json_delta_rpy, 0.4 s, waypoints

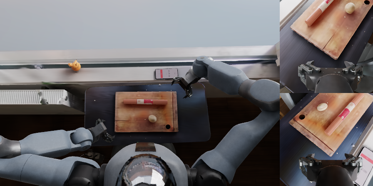R 414 -209 63, -22 26 -94, 78 63 -1, 103. L 189 204 53, 19 -27 -94, -82 -57 -1, 103. Camera 150 8 1225, 22 1 -98, 0 -100 -1

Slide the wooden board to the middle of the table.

{"done": true}
